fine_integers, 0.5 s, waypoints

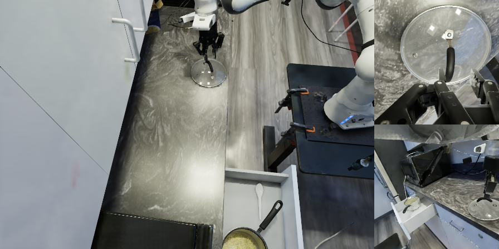R 615 -139 98, -16 22 -96, -87 -50 3, 38. Camera 667 629 939, 3 -45 -89, -100 -7 1
61520,-13862,9794,-25981,15079,3767,3773

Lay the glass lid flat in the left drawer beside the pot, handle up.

61321,-12574,5701,-25517,15552,3323,3797
